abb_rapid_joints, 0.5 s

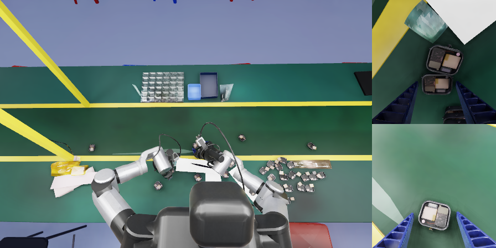R joints -39 -26 51 -78 -26 32 -73, 483 2 13, 59 49 -64, 64 -77 0, 66. L joints -52 54 -67 -102 60 75 76, 310 200 14, 0 0 -100, -74 -67 0, 60. Camera 53 45 1259, 42 2 -91, 0 -100 -2
T_ROB_R: MoveAbsJ [-38.7,-25.9,50.8,-78.0,-25.7,31.6,-72.9], vmax, fine, tool0;
T_ROB_R: g_MoveTo 66.2;
T_ROB_L: MoveAbsJ [-51.7,53.8,-67.4,-101.5,60.4,74.8,75.8], vmax, fine, tool0;
T_ROB_L: g_MoveTo 59.9;

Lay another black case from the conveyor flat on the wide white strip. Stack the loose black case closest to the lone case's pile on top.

T_ROB_R: MoveAbsJ [-38.7,-25.8,50.9,-77.9,-25.7,31.5,-72.9], vmax, fine, tool0;
T_ROB_R: g_MoveTo 24.4;
T_ROB_L: MoveAbsJ [-51.8,53.8,-67.5,-101.5,60.4,74.8,76.2], vmax, fine, tool0;
T_ROB_L: g_MoveTo 17.8;
